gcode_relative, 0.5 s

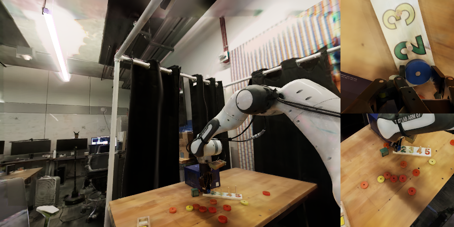R 660 -45 24, 0 0 -100, -39 92 0, 36. Camera -84 503 379, 90 -40 14, -40 -92 -5

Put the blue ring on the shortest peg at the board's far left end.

G91 G1 X-1.7 Y-0.1 Z-0.5 A0.0 B0.0 C0.0 S53.6
